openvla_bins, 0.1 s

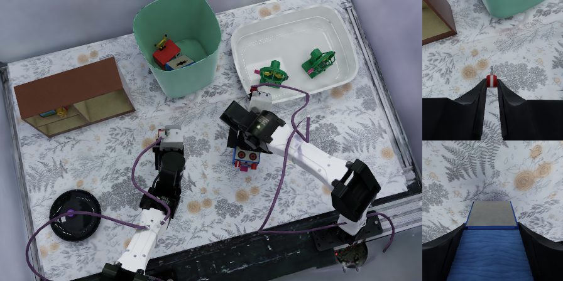R 106 9 1303, 1 -5 100, 99 15 -1, 72. L -120 13 1297, -8 -72 69, 100 -1 10, 14. Camera 1387, 0 -23 -97

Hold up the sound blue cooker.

122 122 125 129 125 127 87 135 132 125 130 127 130 0
